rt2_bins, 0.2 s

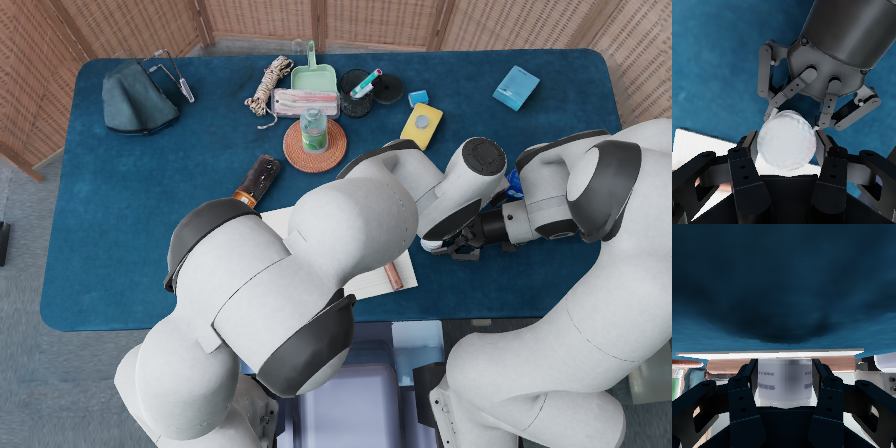R 337 -213 32, -3 90 -44, -100 -4 0, 46. L 347 -212 115, 1 -2 -100, -89 -45 0, 50. Camera 19 35 1126, 32 -2 -95, -6 -100 0

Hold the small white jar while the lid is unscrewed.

0 128 128 127 127 128 129 238 128 128 128 128 127 128 224
